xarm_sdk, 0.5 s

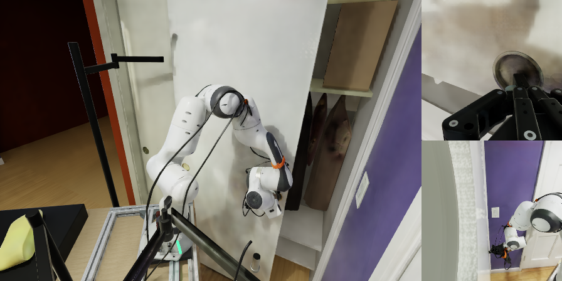R 529 170 -11, 62 58 -53, 34 40 85, 0. Camera 60 -637 747, 12 89 -44, 99 -13 0
arm.set_servo_cartesian([528.9, 169.6, -11.0, 121.8, 3.2, 134.7])
arm.set_gripper_position(3)

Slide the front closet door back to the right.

arm.set_servo_cartesian([621.2, 112.4, -11.6, 121.2, 4.0, 127.7])
arm.set_gripper_position(0)
